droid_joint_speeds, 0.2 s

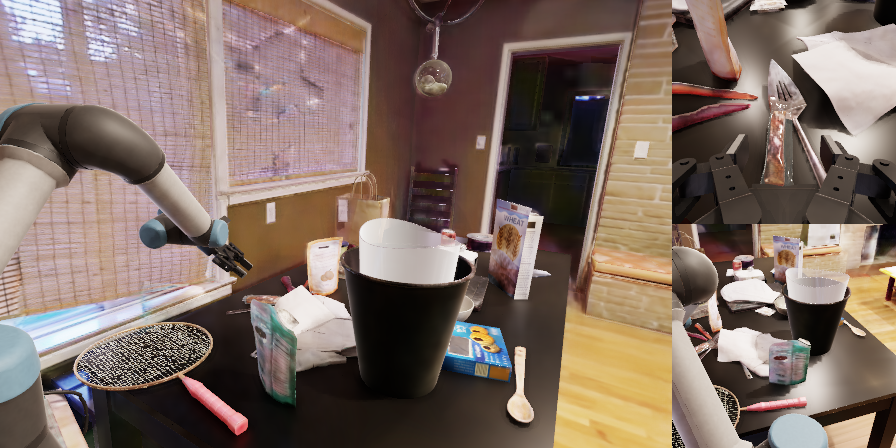R joints -144 -46 86 -138 -140 81, 611 382 116, 53 -56 -63, -74 -67 -1, 60. Camera 8 -598 523, 70 68 -22, 71 -71 3

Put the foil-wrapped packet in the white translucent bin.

[0.02, 0.09, 0.03, -0.23, -0.07, -0.10, 0.29]
